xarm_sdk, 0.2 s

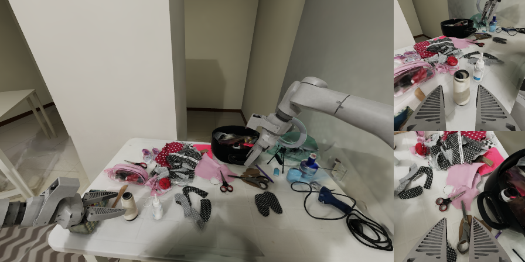R 448 -207 147, 13 32 -94, 91 -41 -1, 54. L 247 312 102, 54 -62 -57, -76 -65 -1, 79. Base. Camera -119 28 616, 87 0 -50, 1 -100 1
right.set_servo_cartesian([448.5, -207.1, 147.4, -179.1, -20.0, 65.7])
right.set_gripper_position(381)
left.set_servo_cartesian([246.6, 312.4, 101.7, -179.1, -55.0, -50.2])
left.set_gripper_position(560)
base.move(0.0, 0.0, 0.0)

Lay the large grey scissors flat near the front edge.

right.set_servo_cartesian([455.5, -216.0, 144.0, -179.7, -17.8, 67.2])
right.set_gripper_position(389)
left.set_servo_cartesian([237.8, 320.2, 111.5, -179.2, -55.1, -50.2])
left.set_gripper_position(569)
